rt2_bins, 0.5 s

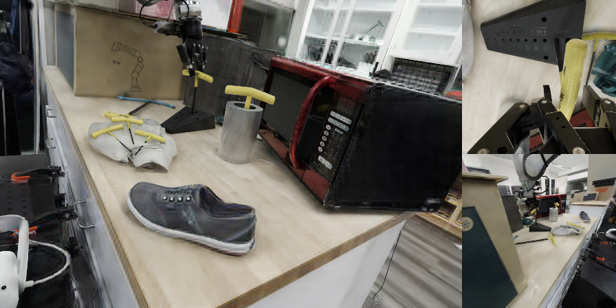R 645 182 183, 12 -32 -94, 94 35 0, 42. Camera 144 -657 307, 61 70 -38, 79 -59 18

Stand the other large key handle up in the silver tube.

0 128 129 129 128 128 128 255
